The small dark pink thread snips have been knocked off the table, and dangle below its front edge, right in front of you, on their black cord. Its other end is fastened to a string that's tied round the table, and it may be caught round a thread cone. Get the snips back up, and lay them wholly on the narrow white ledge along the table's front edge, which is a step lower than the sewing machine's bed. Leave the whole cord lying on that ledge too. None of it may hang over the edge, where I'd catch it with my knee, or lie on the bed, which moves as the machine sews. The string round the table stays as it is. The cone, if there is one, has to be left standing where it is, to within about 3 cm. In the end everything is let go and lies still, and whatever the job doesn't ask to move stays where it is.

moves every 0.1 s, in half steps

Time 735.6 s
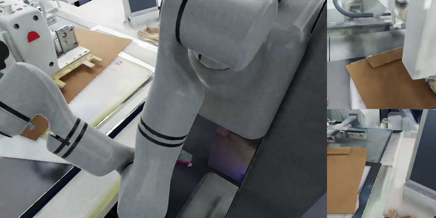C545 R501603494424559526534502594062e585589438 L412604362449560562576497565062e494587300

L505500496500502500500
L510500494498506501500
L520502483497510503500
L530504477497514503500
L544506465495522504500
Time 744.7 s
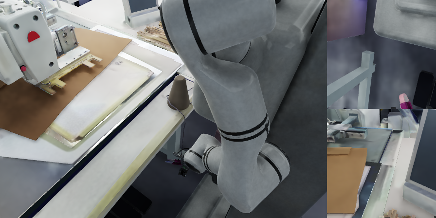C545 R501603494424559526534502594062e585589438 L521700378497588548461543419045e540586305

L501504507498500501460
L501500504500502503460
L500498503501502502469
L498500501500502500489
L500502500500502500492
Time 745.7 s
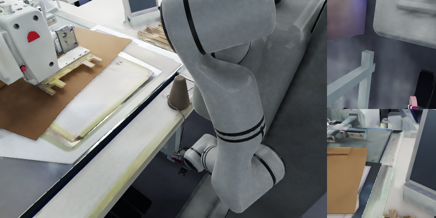C545 R501603494424559526534502594062e585589438 L521700378496588548460542419008e538587304

hold
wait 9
L502496493499502498492
L505490488
L508478472498506494492
L513470457497510487492
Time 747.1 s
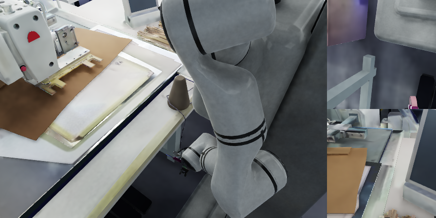C545 R501603494424559526534502594062e585589438 L523697377499588547460543419008e537586301

L514460436494514484492
L516450423493518482492
L517440415492522481492
L515432409492526481492
L511428412493530482492
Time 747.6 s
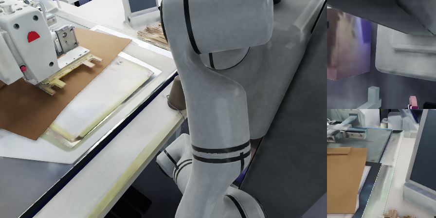C545 R501603494424559526534502594062e585589438 L528683359522588541455547424008e523580282

L509426411493532482492
L498424420496534485492e396448452
L492422428495536488492
L484424438498538491492
L477426448501538492492
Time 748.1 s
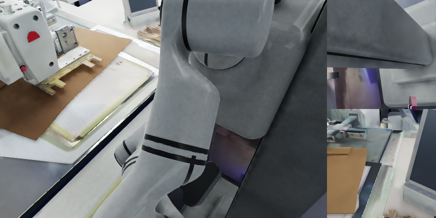C545 R501603494424559526534502594062e585589438 L529661340548584527439553441008e496567272

L469430458501538492492
L463432466502538490492
L458434475504538492492
L453436479505538493492
L453438482505538493492
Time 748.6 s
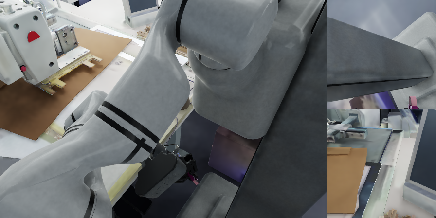C545 R501603494424559526534502594062e585589438 L521643334562578511428562468008e477557277

L453438482505536493492
L447446487506536495492
L438452489506536498492
L431464496507532502492
L428474498507532502492
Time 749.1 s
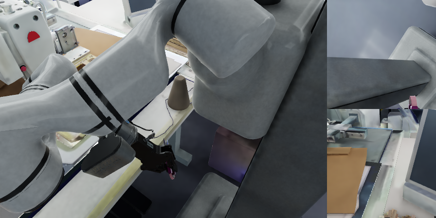C545 R501603494424559526534502594062e585589438 L507630330566575495425566497008e464551286

L449486499504520502492
L447492506504516505492
L437492503505522503492
L441494508504518505492e484502534
L444498505503514503492e486506536
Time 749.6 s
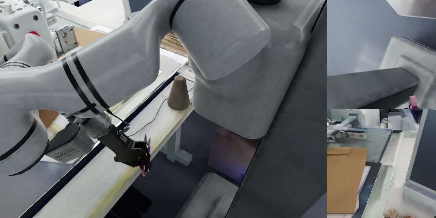C545 R501603494424559526534502594062e585589438 L493628331562577486424563514008e459549295

L444500503501516502492
L451502505498510501492
L461502504497506500492
L467502502496506498492
L470502502496504501492
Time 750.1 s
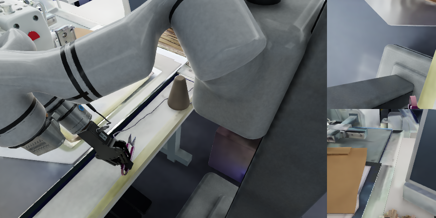C545 R501603494424559526534502594062e585589438 L482628331560577480425564520008e455549304

L477502501497502500492
L482502500496502498492
L484504500
L486504502497500500492
L486502499494500500492
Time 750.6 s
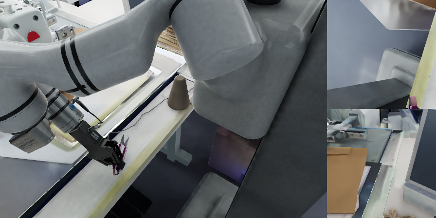C545 R501603494424559526534502594062e585589438 L477629331561576477426565519008e454549309

L487502500
L490502501
L494502500
hold
hold
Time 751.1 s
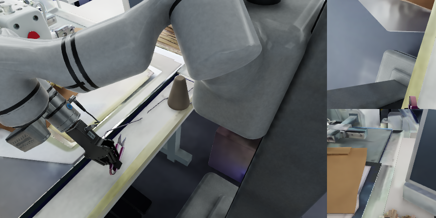C545 R501603494424559526534502594062e585589438 L476629331561576476426565518008e454549311

hold
hold
hold
hold
hold
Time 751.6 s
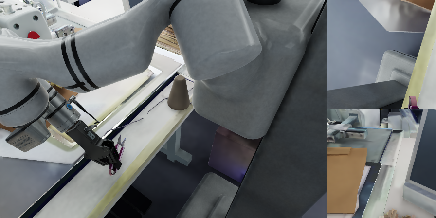C545 R501603494424559526534502594062e585589438 L476629331561576476426565518008e454549311

hold
hold
hold
hold
hold
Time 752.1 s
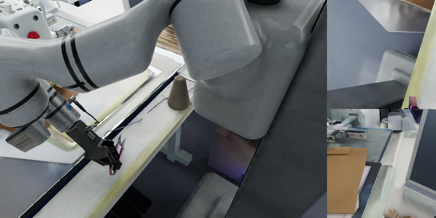C545 R501603494424559526534502594062e585589438 L476629331561576476426565518008e454549311

hold
hold
hold
hold
hold
hold
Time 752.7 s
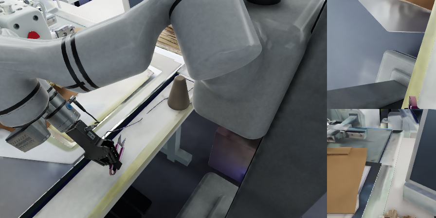C545 R501603494424559526534502594062e585589438 L476629331561576476426565518008e454549311

hold
hold
hold
hold
hold
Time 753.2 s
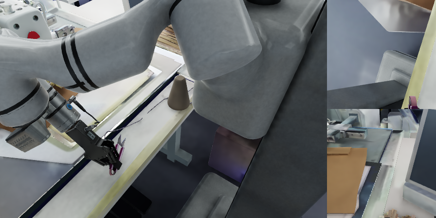C545 R501603494424559526534502594062e585589438 L476629331561576476426565518008e454549311

hold
hold
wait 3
L500502497499502498492
L499504496
L499508493497504497492
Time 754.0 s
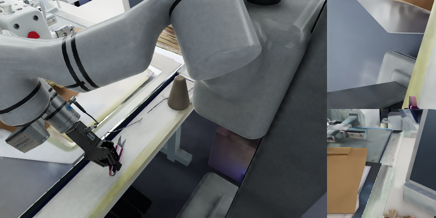C545 R501603494424559526534502594062e585589438 L476630330561575475427566519008e454550312

L498512491497504497492
L500508497
L500508497499502498492
L499510493499504498492
L499508496
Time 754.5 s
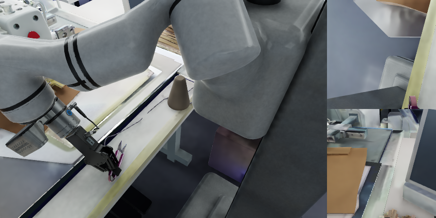C545 R501603494424559526534502594062e585589438 L475632329562573471429567520008e454551315

L500506497499502498492
L499506496
L500504497499502498514e498492507
L500502500500500500511e497490505
L495500507501500502508
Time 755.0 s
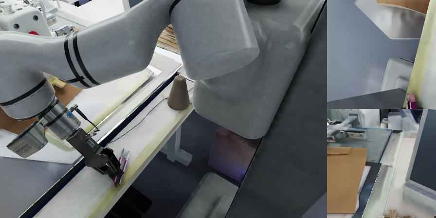C545 R501603494424559526534502594062e585589438 L476633328562572470430569520018e454551316

L497500503
hold
hold
hold
hold
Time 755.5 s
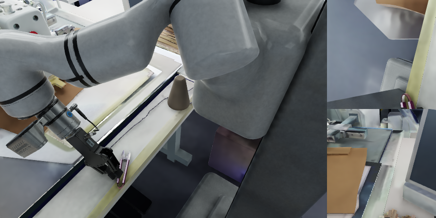C545 R501603494424559526534502594062e585589438 L475633328562572470430568520018e454551317

hold
hold
hold
hold
hold
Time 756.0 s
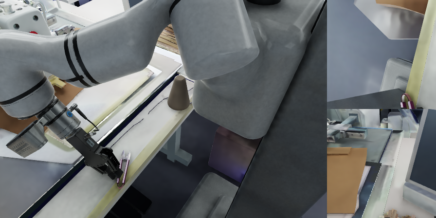C545 R501603494424559526534502594062e585589438 L475633328562573470430568520018e454550316

hold
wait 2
L500492500504496507491
L498484501506492513491
L502478499510486521492
L507476502512482527500
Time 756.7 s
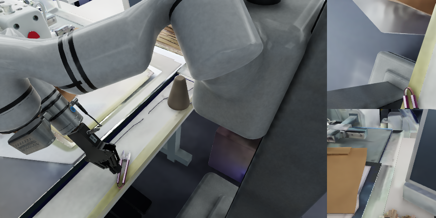C545 R501603494424559526534502594062e585589438 L476630330555581479421558517006e454546305

L521486500513484528500
L531498503513484531500
L537504503512484529496
L535504504513484528500
L525512502510490521500
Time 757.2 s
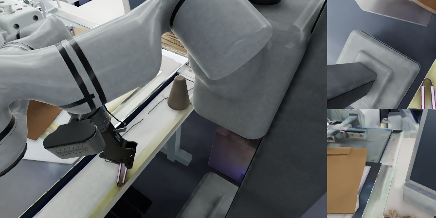C545 R501603494424559526534502594062e585589438 L484630332534594496407535508000e460538286

L517520499505496512500
L504524499
L499524498501504502500
L486516499500510500500
L482506500500512500500e496514508
